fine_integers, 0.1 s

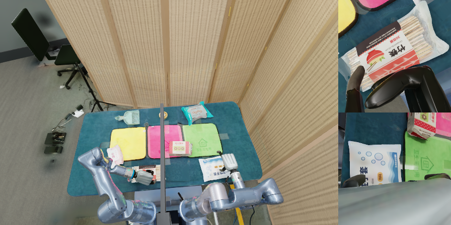R 284 -367 127, 32 46 -83, 93 2 37, 104, tips -13 66 140, -17 158 142, -28 81 97, -43 83 85, -57 80 72. L 242 125 76, 30 -3 -95, -50 -86 -13, 103, tips 14 63 142, 19 156 142, 37 80 103, 46 81 82, 59 86 68. Camera -122 -18 1328, 57 -2 -82, -7 -100 -2
28433,-36689,12685,-19543,-21951,-8851,10399,-1311,6618,14021,-1660,15776,14168,-2802,8118,9667,-4336,8293,8516,-5744,8021,7221,24180,12504,7610,-29449,8181,-4731,10300,1424,6345,14215,1853,15591,14215,3743,8025,10302,4571,8117,8204,5887,8581,6773

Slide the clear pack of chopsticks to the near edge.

28433,-36689,12685,-19543,-21951,-8851,10400,-1312,6617,14021,-1659,15776,14168,-2802,8118,9666,-4336,8293,8516,-5744,8021,7221,23445,11503,5652,-29083,10090,-4504,10300,1424,6345,14215,1853,15591,14215,3743,8025,10302,4571,8117,8204,5887,8581,6773
